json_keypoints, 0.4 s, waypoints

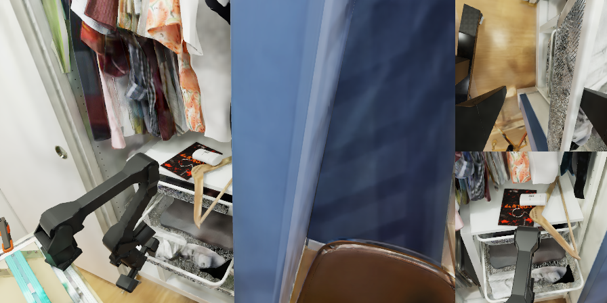R 196 -45 -279, 30 0 -95, 95 0 30, 86. Camera -246 -594 674, 74 35 -57, 41 -91 -2
{"arm": {"points": [159.9, -45.2, -164.0, 145.1, -45.0, -294.4, 246.3, -45.2, -262.8]}}

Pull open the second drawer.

{"arm": {"points": [140.8, -44.3, -159.3, 121.4, -44.6, -289.1, 223.6, -44.9, -261.1]}}
